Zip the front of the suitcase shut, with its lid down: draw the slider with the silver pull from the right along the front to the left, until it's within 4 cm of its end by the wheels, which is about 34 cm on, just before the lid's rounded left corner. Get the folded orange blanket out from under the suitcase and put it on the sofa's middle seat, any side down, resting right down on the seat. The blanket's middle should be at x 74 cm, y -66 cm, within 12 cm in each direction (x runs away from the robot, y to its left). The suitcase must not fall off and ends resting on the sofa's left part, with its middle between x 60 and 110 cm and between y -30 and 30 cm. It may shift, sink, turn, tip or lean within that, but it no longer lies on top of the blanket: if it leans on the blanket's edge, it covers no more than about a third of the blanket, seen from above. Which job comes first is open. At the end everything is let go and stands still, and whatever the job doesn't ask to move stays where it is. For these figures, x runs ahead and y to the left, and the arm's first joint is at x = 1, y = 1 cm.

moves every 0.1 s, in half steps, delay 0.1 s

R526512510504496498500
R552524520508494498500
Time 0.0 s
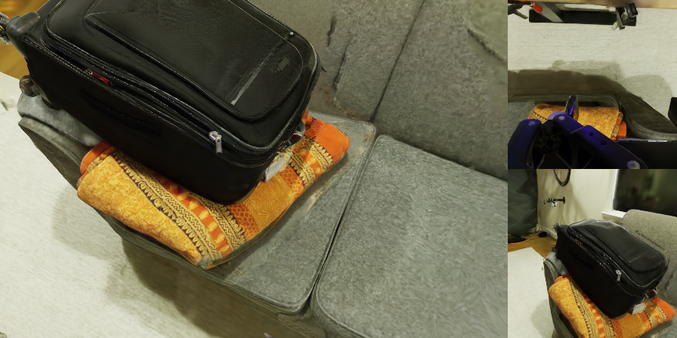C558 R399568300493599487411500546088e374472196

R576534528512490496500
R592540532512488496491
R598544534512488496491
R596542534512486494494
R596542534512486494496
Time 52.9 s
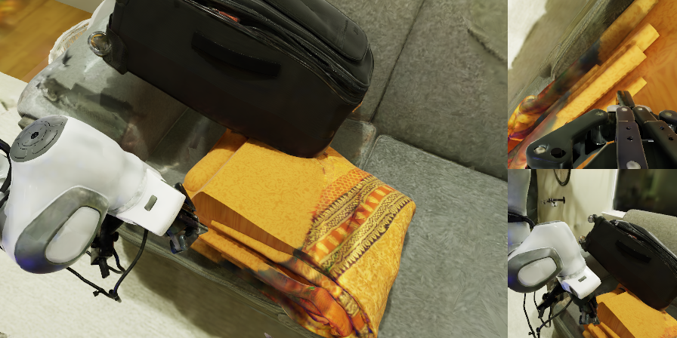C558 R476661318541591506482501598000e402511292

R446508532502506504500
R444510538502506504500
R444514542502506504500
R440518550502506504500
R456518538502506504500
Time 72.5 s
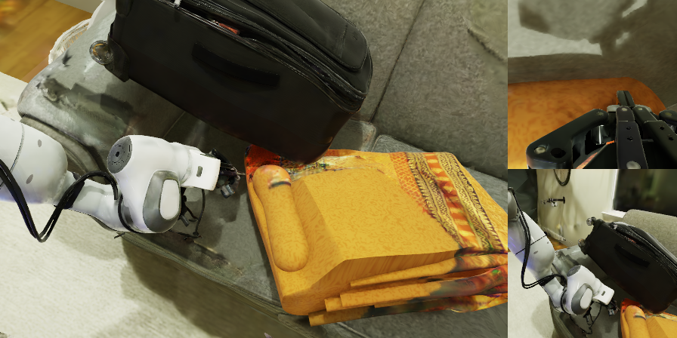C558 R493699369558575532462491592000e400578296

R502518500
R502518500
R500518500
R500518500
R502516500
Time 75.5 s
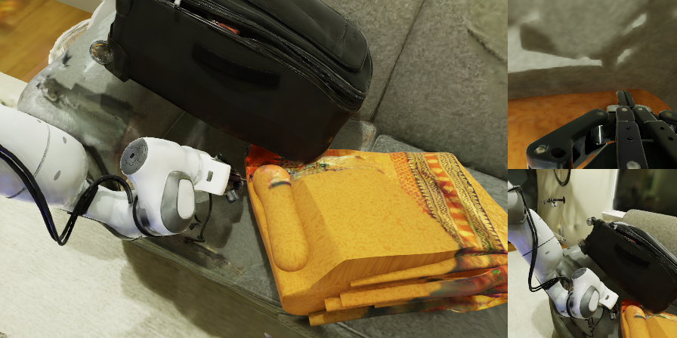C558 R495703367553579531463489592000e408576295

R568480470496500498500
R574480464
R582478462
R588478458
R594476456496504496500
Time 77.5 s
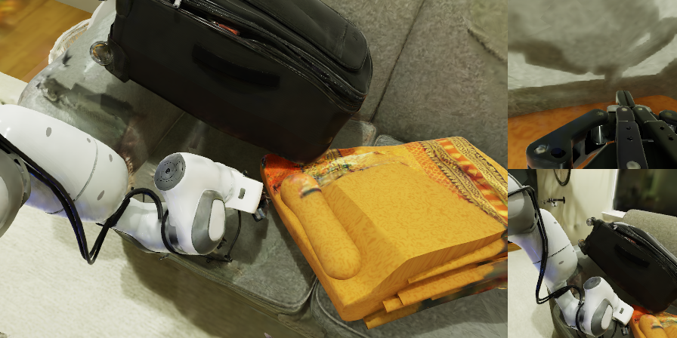C558 R510705355551582526464493593000e422575290

R578462488
R576462488
R568464492
R560466498
R552468502
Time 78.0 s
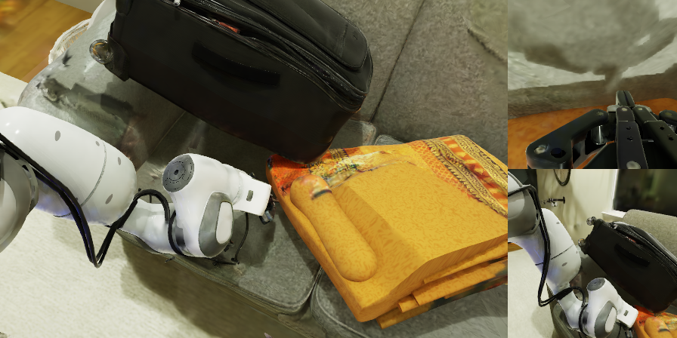C558 R514704352551582525465494593000e424575289

R546468504
R544470506
R542470506
R540472506
R540472506
R540472506
R540472506
R540472506
R540472506
R540472506
R540472506
R540472506
R500500500500500500500
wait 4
R486480502504504498500
R470462504508508498500
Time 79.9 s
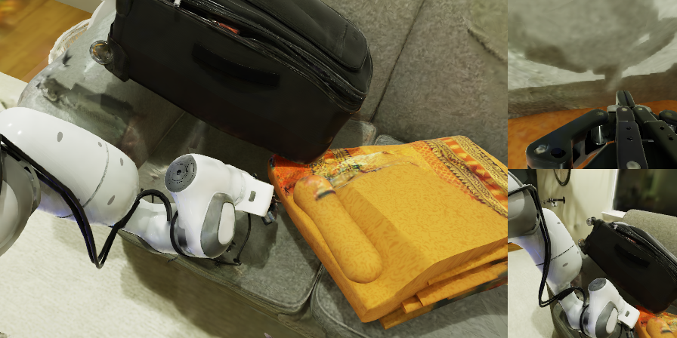C558 R515704352552582525466493594000e424574289

R464440508512510498500
R462422510516514498500
R478402510520518500500
R494390510522522500500
R508386510524526502500
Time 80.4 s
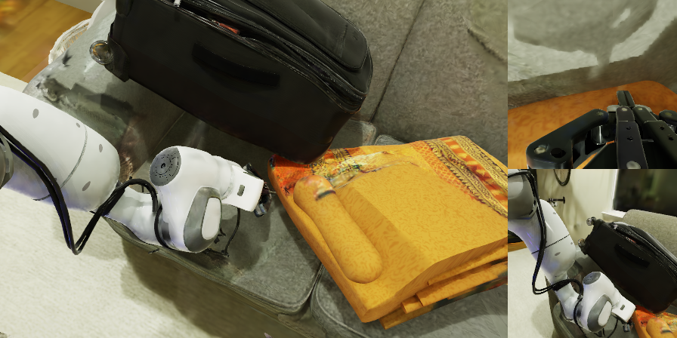C558 R512694356555579528473485595000e419568294

R516386512526526502500
R534410518526526502500
R554432524526524502500
R564466524524522504500
R570492526522520506500
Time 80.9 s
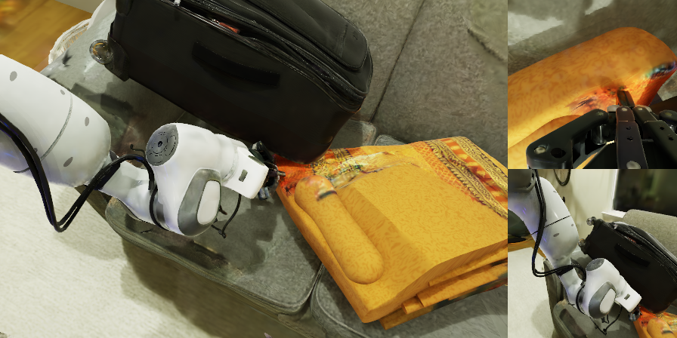C558 R519679359558575530487472595000e420560295

R568510522518516506500
R564520520514512504500
R550526510510508502500
R538526504508506502500
R526520496506504500500
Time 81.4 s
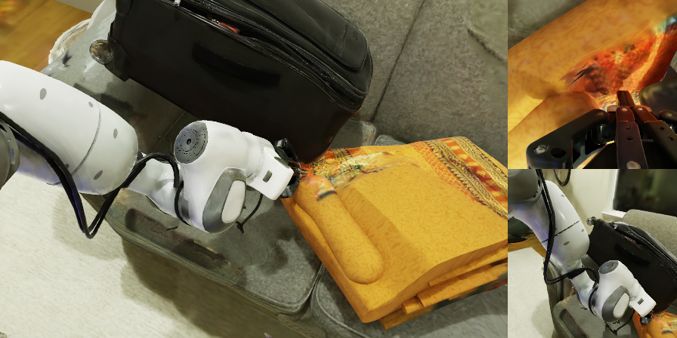C558 R529680359559575530494468594000e426563291

R518514492502504500500
R514508488
R514504486500504498500
R516502480498504498500
R516502476498506498500
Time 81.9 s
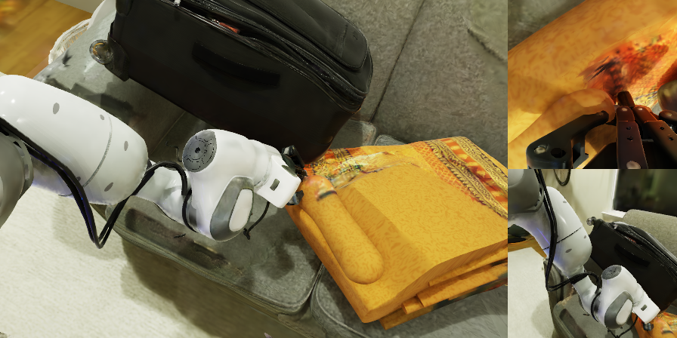C558 R533682356560575528495468595000e428566290

R514502472496506498500
R512502470496506498500
R512504464494506498500
R514506456494506498500
R518508448492508498500
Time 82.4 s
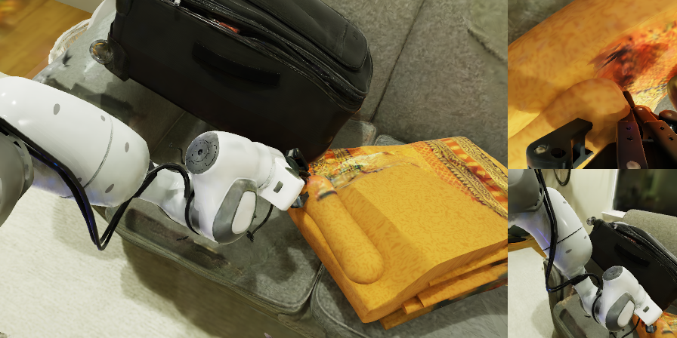C558 R535681353562574527496469595000e428566289

R520508442492508498500
R520510436490510498500
R522510432490510498500
R524510428490510498500
R524512424488510498500
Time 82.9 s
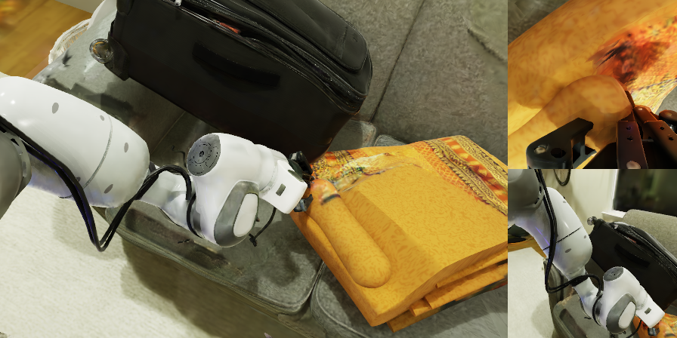C558 R537680351563574525496471596000e427566290

R526514420488510498500
R526514416488510498500
R524518418488510500500
R520518420488510500500
R518522420488510502500
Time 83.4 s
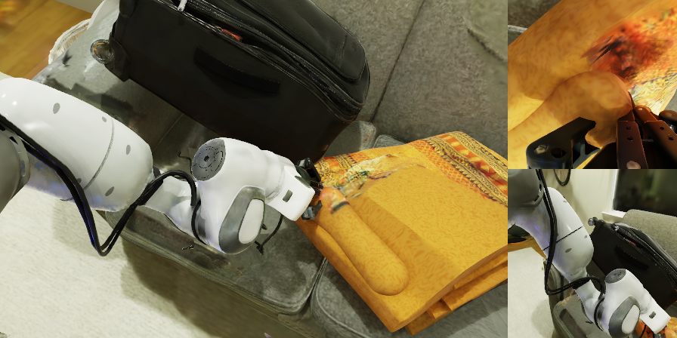C558 R541679345565573521497474597000e428566290

R518522418488510502500
R516524418488510502500
R516524418488508502500
R512526420488508504500
R510528422488508504500
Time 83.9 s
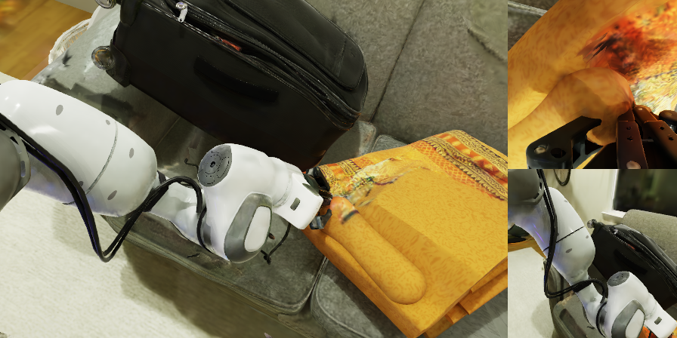C558 R545678338567572517499478598000e428565289

R508528430488506504500
R508526430488506504500
R508526430488506504500
R506526436488506504500
R504528438488506504500
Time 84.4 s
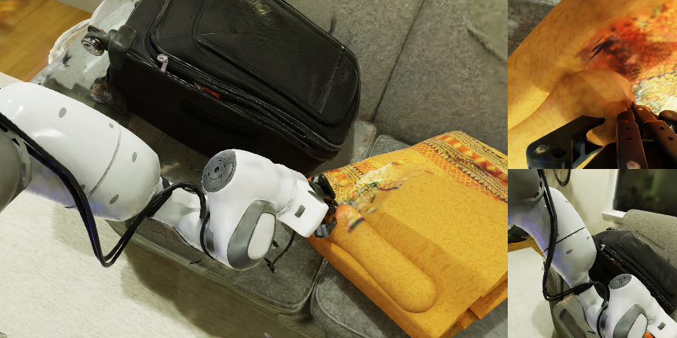C558 R547678333568572514500480598000e429565289

R504528438488504504500
R506528436488504504500
R506528436488506504500
R504528440490506504500
R502528446490504506500
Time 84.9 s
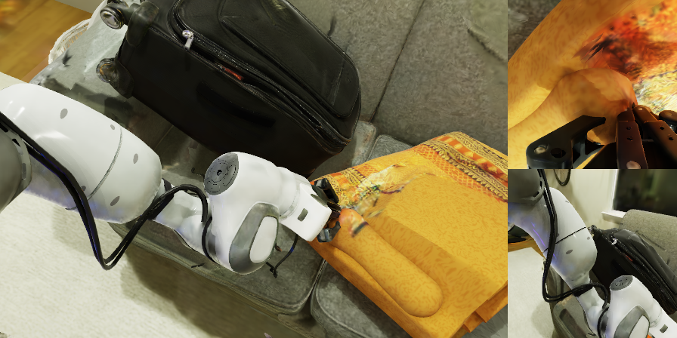C558 R549678331568572513501482598000e429565289

R500530450492504506500
R498530452492504506500
R498530454492504506500
R496530454492504506500
R496530454492504506500
R496528454492504506500
R496528454492504506500
R496528454492504506500
R496528454492504506500
R496528454492504506500
R496528454492504506500
R496528454492504506500
R500500500500500500500
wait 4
R476490508
R454480516
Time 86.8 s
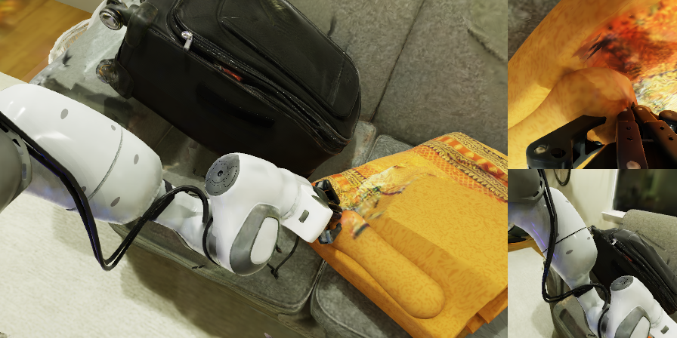C558 R549678330569572512501482598000e428564290

R430476532502500502500
R412470544504498506500
R408476556510498510500
R410486560514496516500
R426492550516498516500
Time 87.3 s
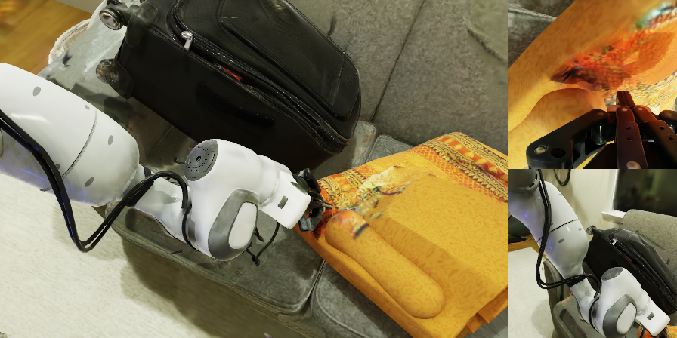C558 R538677337566574514500481598000e423561293

R430496552516496518500
R430500558518494520500
R438498554516492518500
R442506558514492516500
R444516560514492514500
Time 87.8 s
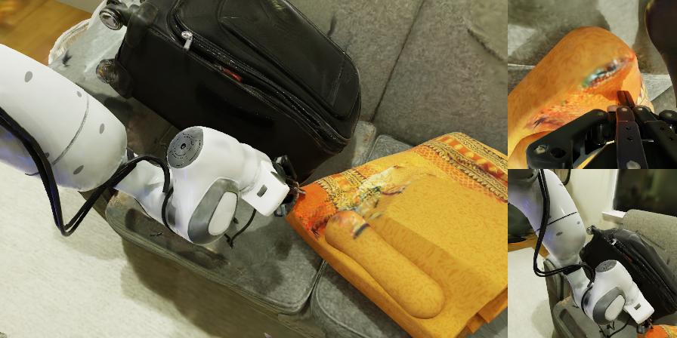C558 R526680347558579521503473596000e423556294

R450536558510492508500
R460552558508492504500
R472566552506494500500
R478578548
R492576532
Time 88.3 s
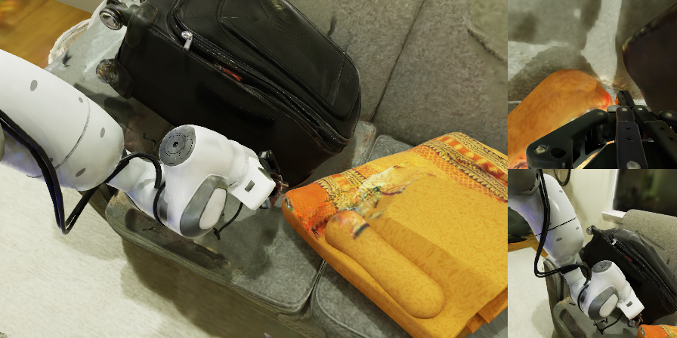C558 R517688355553581525501469595000e423561293

R504570518
R516556504
R524546494
R528528486502502498500
R528514482
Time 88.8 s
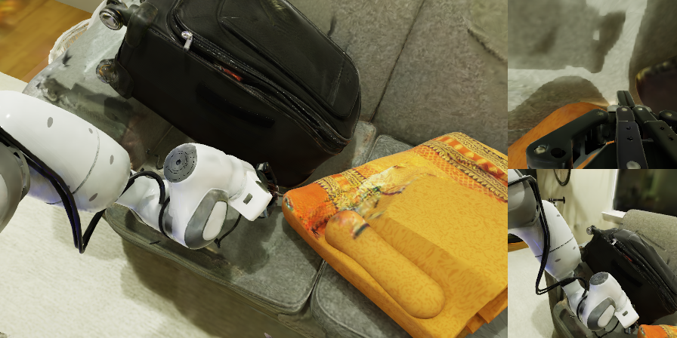C558 R518699353553581525501470595000e423572290

R526504478500502498500
R522500478
R518498474500500498500
R520498466498500498500
R524498458496502496500
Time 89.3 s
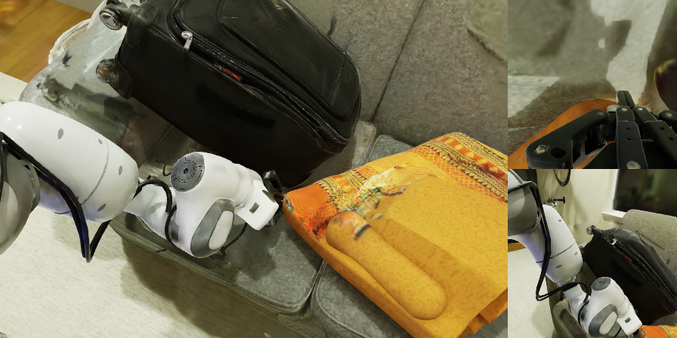C558 R520700350553581524503470595000e425573289

R526496452
R528492452
R528490452498500496500
R528488452496500494500
R526486452496498494500
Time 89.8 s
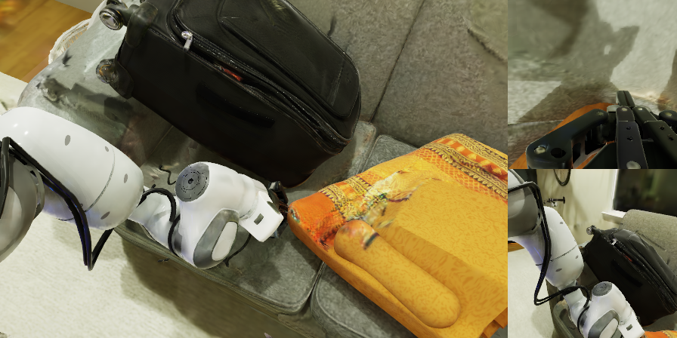C558 R523702342554581520505473596000e426573288

R526484454496498494500
R526484454
R526482452496500496500
R528480452496500496500
R528478454494498496500
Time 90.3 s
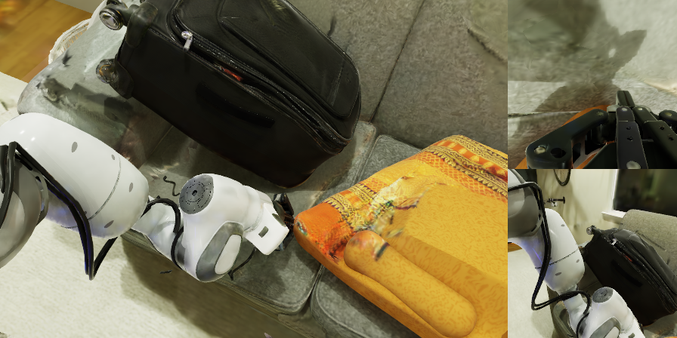C558 R526702335556581518506475597000e428573287

R528476456494498496500
R528476456494498496500
R530476456494498496500
R530476456494498496500
R530476456494498496500
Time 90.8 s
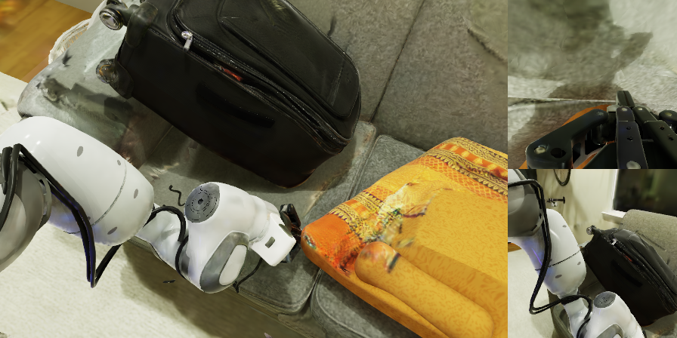C558 R530702328557581514507479598000e429572287

R528476456494498496500
R528476456494498498500
R528478456492498498500
R528478454492498498500
R526478456492498498500
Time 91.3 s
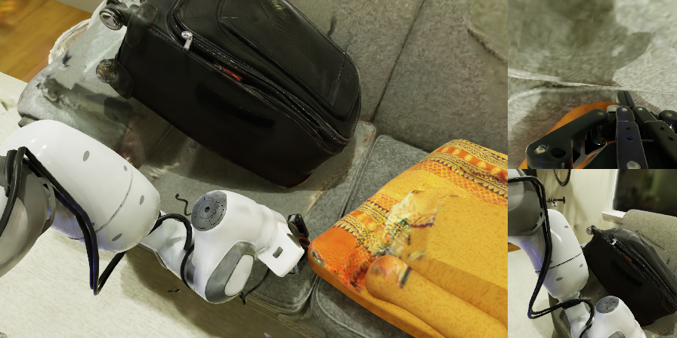C558 R534701320558581510508483598000e431572286

R522480460494498498500
R518480468494498498500
R514482478
R512482480
R512482480
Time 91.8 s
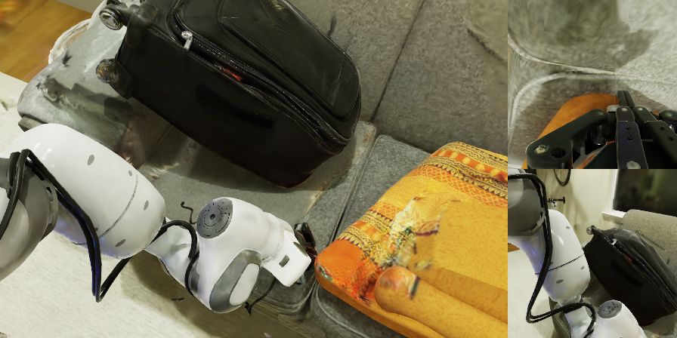C558 R537701315559580507508485599000e432571285

R514482478496498500500
R516482474
R514482478
R512482484
R508482490
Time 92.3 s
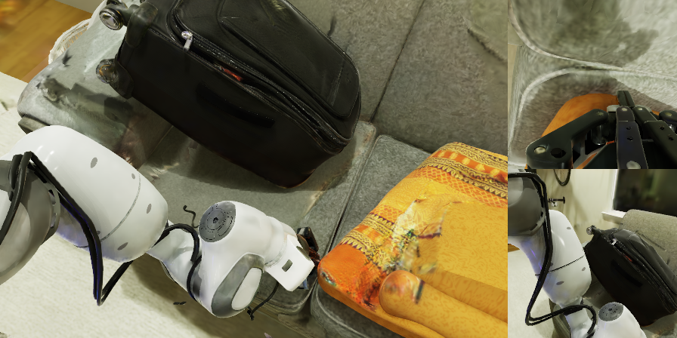C558 R538701312559581506509487599000e433571285

R506482494
R506484494
R506484494
R506484496
R504486498
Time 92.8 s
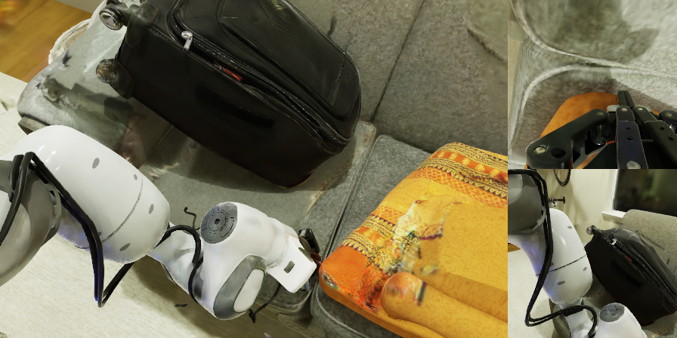C558 R539700311559581505508488599000e433570285

R502490502
R500494506
R498500508
R496504506
R496506502
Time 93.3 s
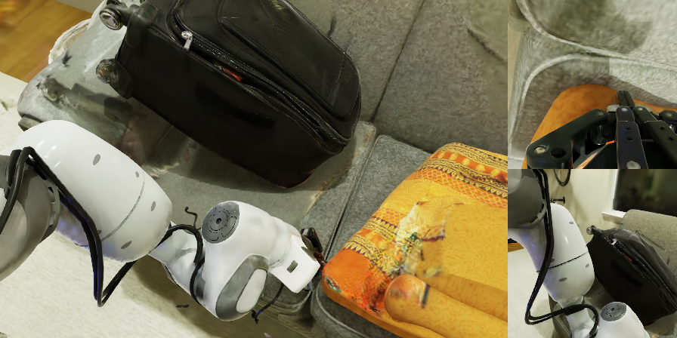C558 R540698311559580506507488599000e434568285

R494508500
R494508500
R496506502
R496506502
R498504502
hold
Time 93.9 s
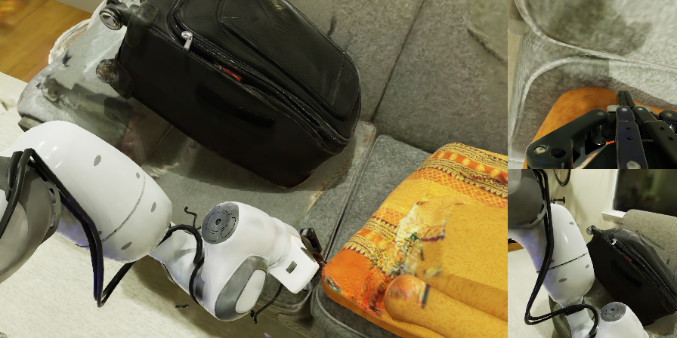C558 R539698311559581506508487599000e433568285

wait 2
R478490510
R456478520
R436456524498498500514
R422436522498502500508
R420406512498504500527
R420382500500506500518
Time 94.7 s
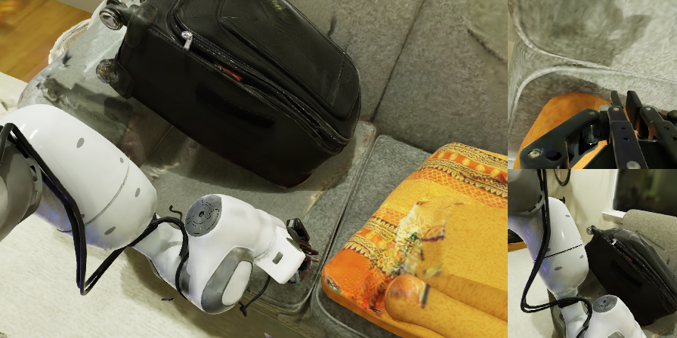C558 R532695316559580509503487599013e429563289

R420366488502508500539
R420356480502508500529
R420352478500508500537
R418352478500506502528
R418352480500504502536
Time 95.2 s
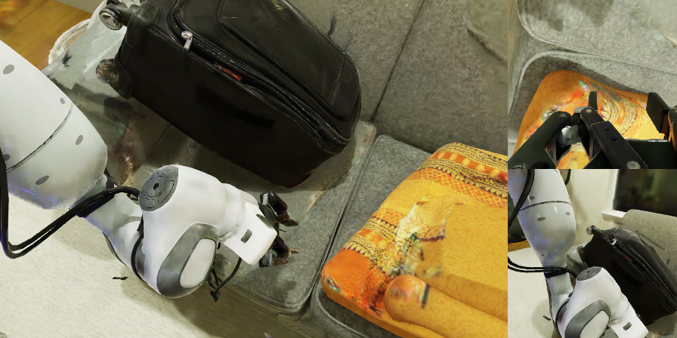C558 R518672319560580511503485599062e419541295

R418352480500504502525
R440390476500504502516
R460428476500504502506
R480460474
R496480476
